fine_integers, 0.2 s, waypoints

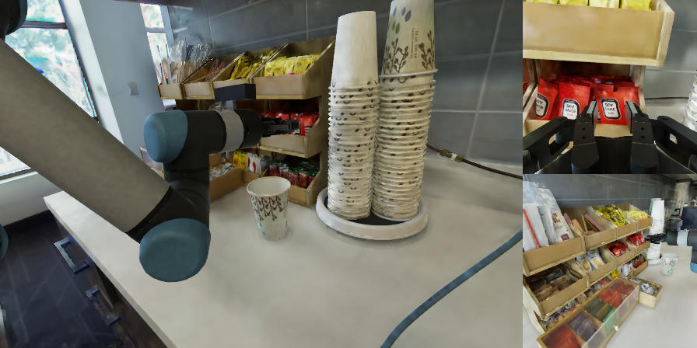R 663 -163 208, 99 -6 -14, -5 -100 7, 33. Camera 208 -516 327, 66 65 -38, 67 -74 -10
66337,-16347,20834,23153,137,20020,3309

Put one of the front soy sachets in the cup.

67078,-16373,20623,23170,128,20014,4620
